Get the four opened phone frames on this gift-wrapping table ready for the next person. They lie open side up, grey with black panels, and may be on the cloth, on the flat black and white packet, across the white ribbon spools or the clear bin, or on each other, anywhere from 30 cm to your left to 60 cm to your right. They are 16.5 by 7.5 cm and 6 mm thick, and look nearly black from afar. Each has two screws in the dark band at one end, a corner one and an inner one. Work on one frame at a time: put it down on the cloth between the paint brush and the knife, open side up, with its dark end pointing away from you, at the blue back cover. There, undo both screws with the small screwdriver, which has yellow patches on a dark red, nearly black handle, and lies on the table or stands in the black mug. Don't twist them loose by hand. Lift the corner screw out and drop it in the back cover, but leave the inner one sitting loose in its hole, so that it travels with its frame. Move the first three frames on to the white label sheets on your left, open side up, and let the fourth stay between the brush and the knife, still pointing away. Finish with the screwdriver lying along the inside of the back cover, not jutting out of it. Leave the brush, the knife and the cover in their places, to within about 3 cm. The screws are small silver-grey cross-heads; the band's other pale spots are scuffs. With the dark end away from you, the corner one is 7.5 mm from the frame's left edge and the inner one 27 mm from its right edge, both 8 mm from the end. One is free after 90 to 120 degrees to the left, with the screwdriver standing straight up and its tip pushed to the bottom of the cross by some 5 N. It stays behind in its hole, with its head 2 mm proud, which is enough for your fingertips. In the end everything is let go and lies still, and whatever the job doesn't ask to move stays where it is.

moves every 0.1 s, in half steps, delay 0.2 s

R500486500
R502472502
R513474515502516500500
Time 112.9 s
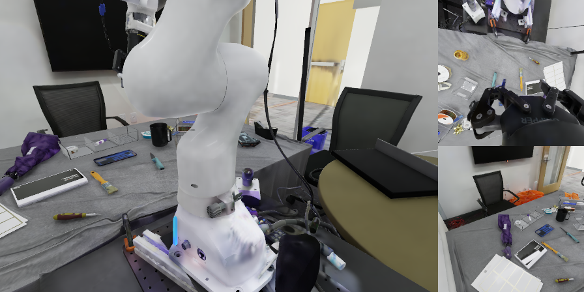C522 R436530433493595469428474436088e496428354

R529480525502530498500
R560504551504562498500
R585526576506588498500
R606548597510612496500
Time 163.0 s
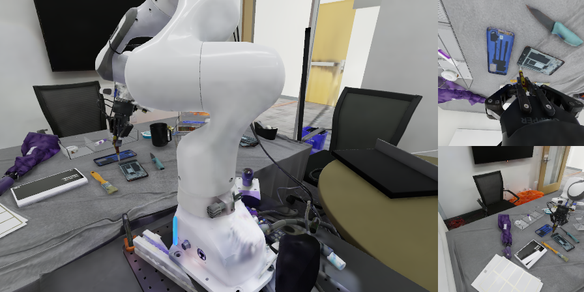C522 R399585459481593469585499447018e486459411

R496506494498446500490
R494506494498446500490
R494508494498448500490
R494508494498446498490
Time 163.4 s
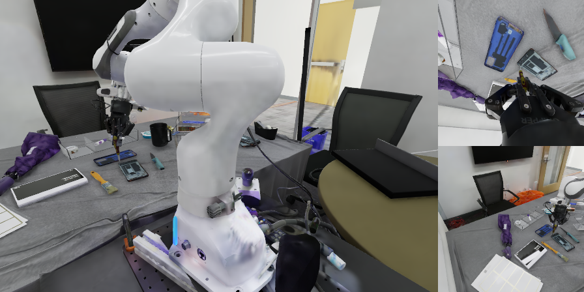C522 R400585458490593465596499472018e484462414

R494508494498446500490
R494508494500446500490
R494508494500446500490
R494508494498446500490
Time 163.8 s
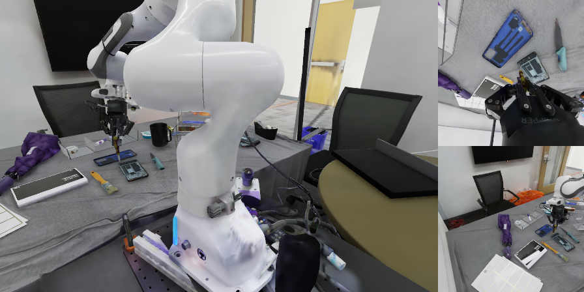C522 R400585458501593463600499499018e480466415

R494508496498452500490
R494508496498456500490
R494508496498464500490
R496508496498472500490
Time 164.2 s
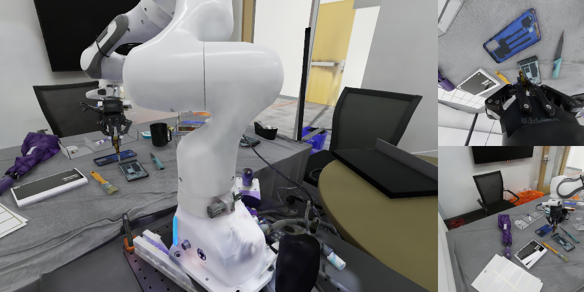C522 R400585458510593465597499524018e478468416

R498504496498482500490
R500502498500490500490
R500498496
R498494496
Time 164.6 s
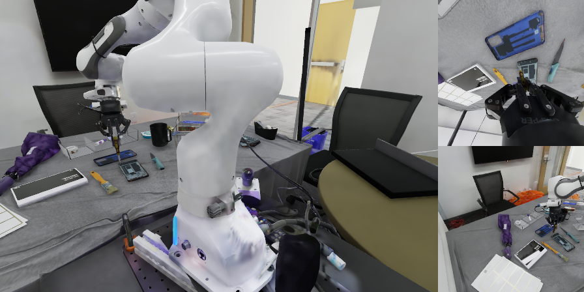C522 R400585458514593466594499535018e476469416

R498490496e510502504
R498486496e512502505
R498480496
R498476498
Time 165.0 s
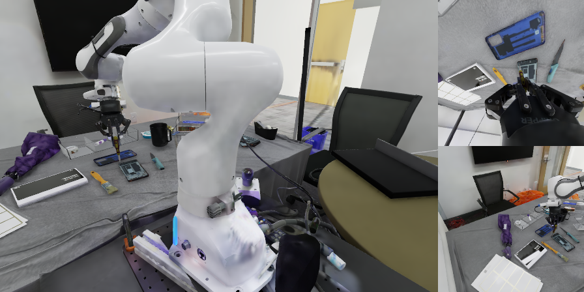C522 R400585458515593466593498537018e476469417

R498472498
R496470498
R494472496
R494474496
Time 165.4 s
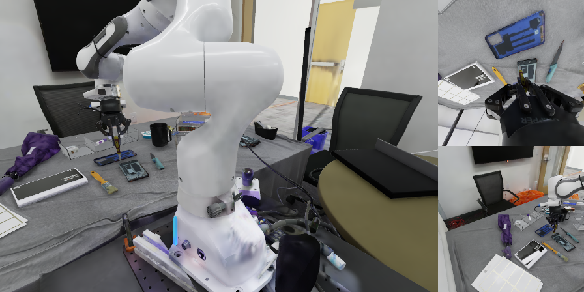C522 R401584459515593466593499537018e477470417

R494476496e512496501
R496478496e512496501
R496482496
R498490498
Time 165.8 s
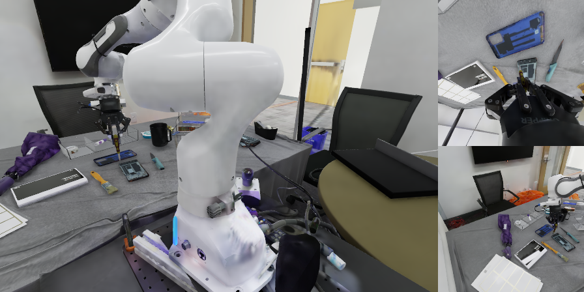C522 R400582458515593466593499538018e478470417

hold
hold
R502502496
R502502496
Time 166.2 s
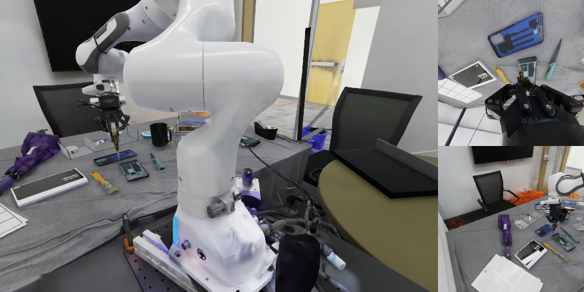C522 R400581459514593466593499536018e479469417

R502502496
hold
hold
hold
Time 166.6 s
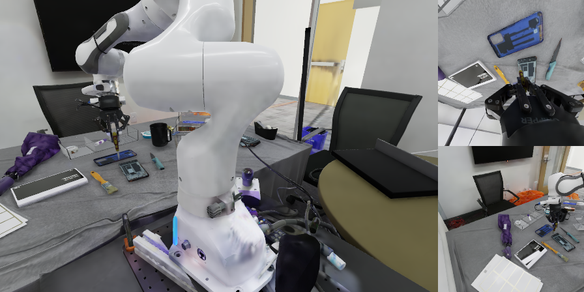C522 R400581458515593466593498536018e479469417

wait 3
R500484500
R500470500
R519464481514512505490
R542462464524522507490
R565470439542536510490
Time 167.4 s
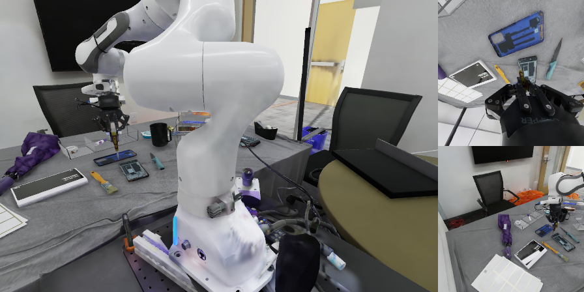C522 R399579458513593466594499535018e482466415

R579482432544536506490
R600492411556544505490
R596498420550538500490
R600504411562548495490
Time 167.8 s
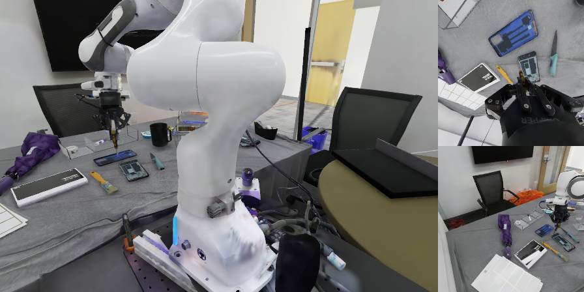C522 R404577450501598481598502518018e488453406

R587498432556542493490
R579494440560544491490
R570486449560542495490
R556488455558542493490
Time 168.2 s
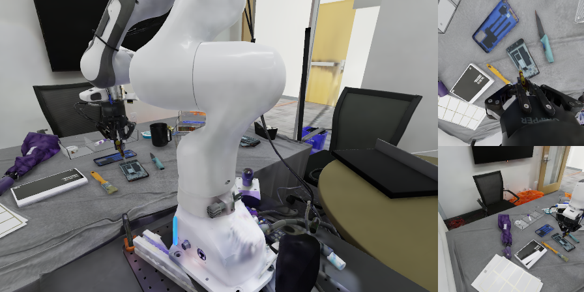C522 R415581436502600504600498496018e488439388

R542486460558540493490
R523482479546532496490
R526490463562546491490
R536504462573558479490
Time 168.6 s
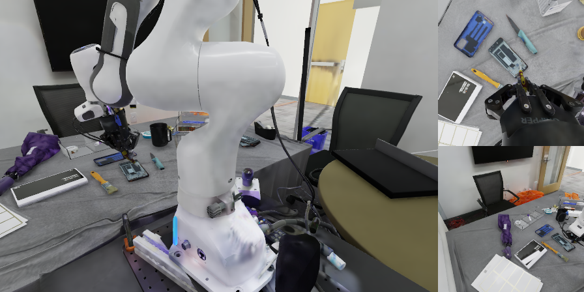C522 R424584426511596527597496477018e482434375

R528504467569552479490
R524516459575558473490e423546567
R504514466561546481490
R499530470555548477490
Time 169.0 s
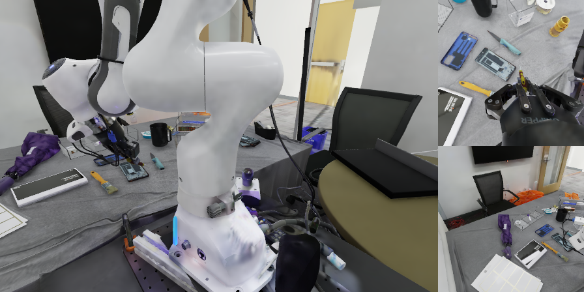C522 R433585420532581549588494452018e476435375

R503544478553552470490
R509562486546552468490
R509582480534550468490
R503594486519538475490
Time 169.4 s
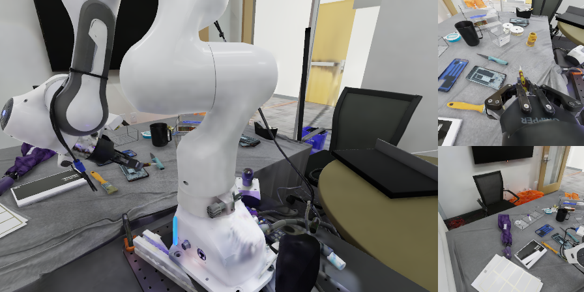C522 R437586416554558561575501433018e463445385

R498592494511526482490
R492572498504518490490
R488550503504510494490
R484528507504506496490
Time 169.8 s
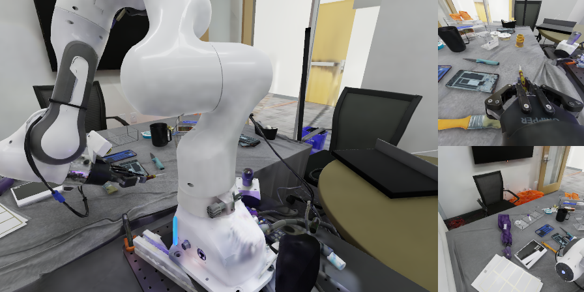C522 R440599413567549556564499424018e450461396

R481516511506502498490
R483510511506500498490
R483508511506500498490
R485508511
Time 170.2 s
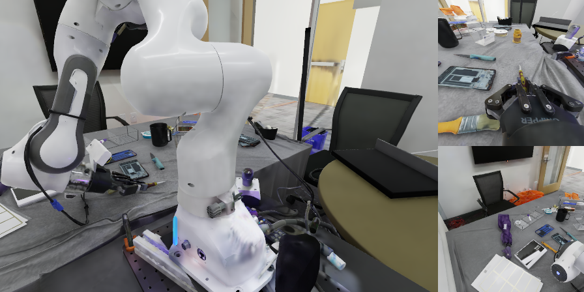C522 R439603412569549554562499422018e448466399

R485506511
R485506511
R485504511
R485504511
